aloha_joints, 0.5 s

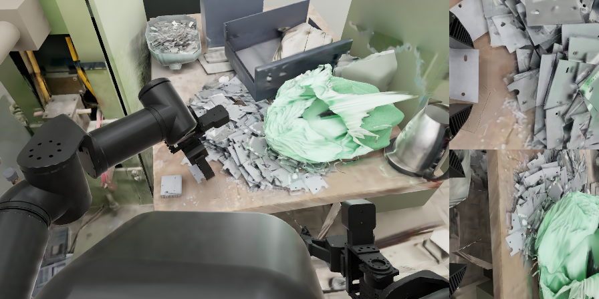R joints 22 -15 -15 -160 -39 80 -15, 367 -240 119, 79 9 -60, 12 -99 1, 94. L joints -85 11 -93 -54 50 62 -34, 593 54 40, 13 -22 -97, -86 -51 0, 67. Camera 15 -25 787, 66 2 -75, 1 -100 -2
[-1.481, 0.187, -1.617, -0.940, 0.880, 1.088, -0.599, 0.71, 0.389, -0.260, -0.264, -2.787, -0.689, 1.394, -0.259, 1.00]

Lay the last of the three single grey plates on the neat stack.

[-1.542, 0.441, -1.776, -1.234, 0.756, 0.865, -0.781, 0.57, 0.389, -0.260, -0.264, -2.787, -0.689, 1.394, -0.259, 1.00]
